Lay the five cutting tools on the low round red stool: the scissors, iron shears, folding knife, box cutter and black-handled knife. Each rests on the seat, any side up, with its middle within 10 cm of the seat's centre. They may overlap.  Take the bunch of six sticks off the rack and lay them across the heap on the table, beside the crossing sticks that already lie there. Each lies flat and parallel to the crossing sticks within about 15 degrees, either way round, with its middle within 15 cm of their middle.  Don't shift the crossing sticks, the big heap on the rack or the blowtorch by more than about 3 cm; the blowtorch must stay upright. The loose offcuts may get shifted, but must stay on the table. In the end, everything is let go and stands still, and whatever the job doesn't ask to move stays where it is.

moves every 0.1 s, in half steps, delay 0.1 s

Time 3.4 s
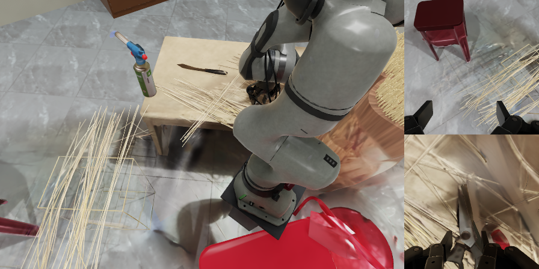C560 R563694405500600500599500515043e555537337 L375606232461587529561500579088e505561156

R502518501
R501510503500500500460
R501504503500500500460
R502500501500500500460
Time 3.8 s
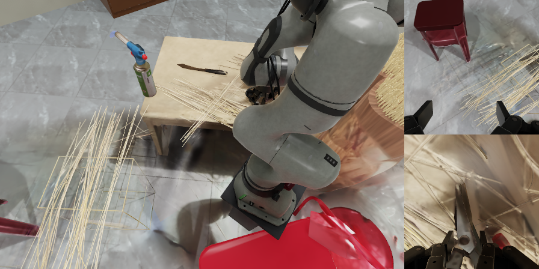C560 R563698405500600500599500515035e558538340 L375606232461587529561500579088e505561156

R502500501500500500469
R500500500500500500472
R500500500500500500472
R501488498500500500472
R500476500
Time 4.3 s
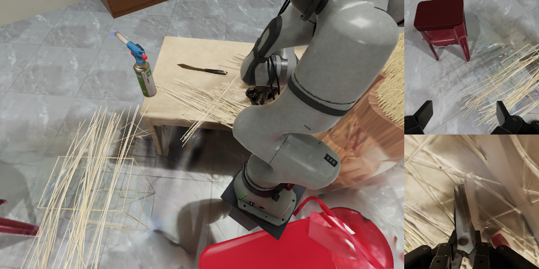C560 R563697406500600500599500515027e558538340 L375606232461587529561500579088e505561156

R506448494
R511430490
R514442485
R511464486
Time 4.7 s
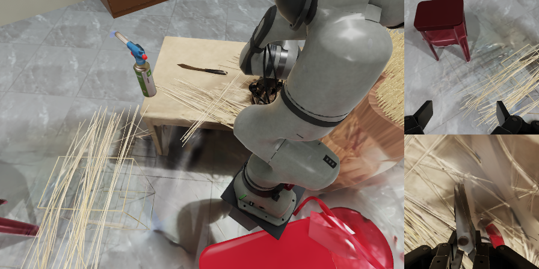C560 R565687405500600500599500515027e550535331 L375606232461587529561500579088e505561156

R505492492
R504498498
hold
hold
